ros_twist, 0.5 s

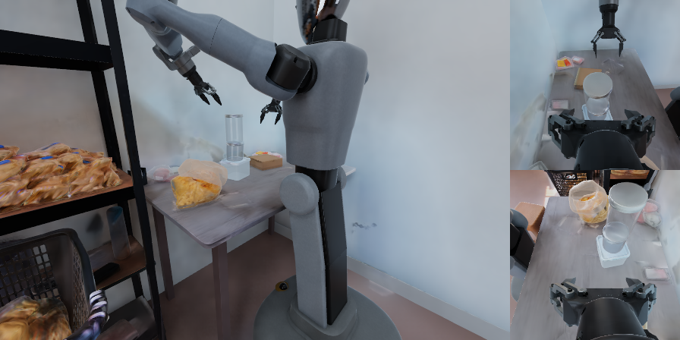R 430 -219 275, 0 50 -87, 100 0 0, 102. L 502 71 378, -5 -65 -76, -100 9 -1, 103. Camera -383 712 397, 67 -68 -30, -72 -70 0

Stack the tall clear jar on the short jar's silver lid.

finished: true
